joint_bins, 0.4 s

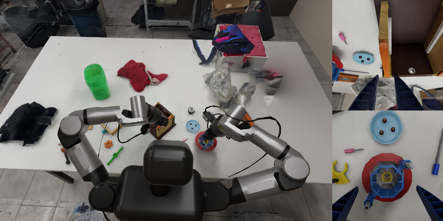R joints -111 -100 83 -126 69 -77 110, 325 -243 120, 23 13 -97, 51 -86 0, 101. L joints 59 154 92 -114 -81 -54 53, 408 4 150, 38 -37 -85, 68 73 -1, 26. Camera -130 -32 1051, 55 3 -83, 5 -100 0

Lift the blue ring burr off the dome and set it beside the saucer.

133 129 133 124 136 137 130 254 128 128 128 128 128 128 128 69
